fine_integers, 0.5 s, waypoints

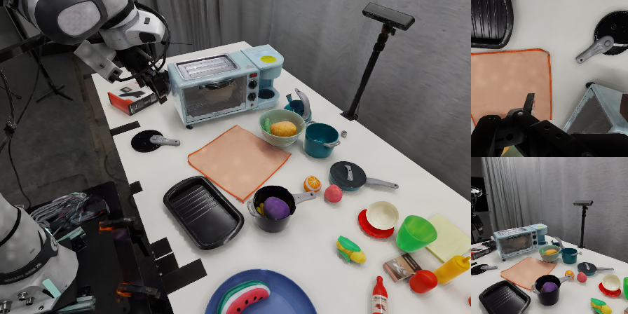R 386 198 299, 18 16 -97, -29 95 10, 88. Camera 285 -463 690, 33 63 -71, 88 -47 0
38576,19762,29888,-4174,29001,1996,8800

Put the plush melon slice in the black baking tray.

38695,13886,27873,-3891,29268,2283,8800
